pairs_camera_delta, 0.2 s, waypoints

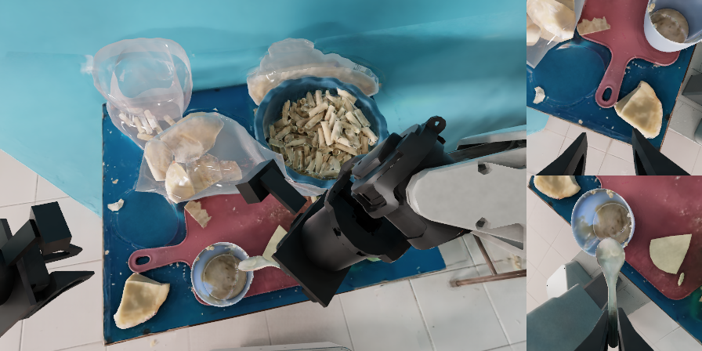R 32 108 383, -35 47 81, 59 -56 58, 8. L -241 115 409, 39 11 92, 54 78 -32, 35. Camera 581, 3 -40 -91

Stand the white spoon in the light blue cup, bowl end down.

R: position x=-25 y=-2 z=-3 rotation rx=-1.5 ry=+1.0 rz=+1.0 grip=-5 | L: position x=+0 y=+0 z=+0 grip=+1
